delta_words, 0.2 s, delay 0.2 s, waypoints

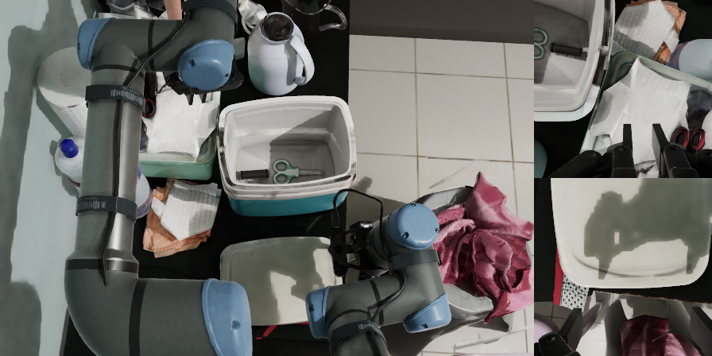R 170 1305 291, -21 98 -1, -8 0 100, 88. L -132 1111 576, -18 97 -14, -93 -22 -29, 19. Camera 1382, 0 94 35, 100 0 0

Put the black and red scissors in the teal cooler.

R right 0 tipaway 0 L left 70 down 30 away 35 tipnear 3 cw 14 tipright 1 close 1
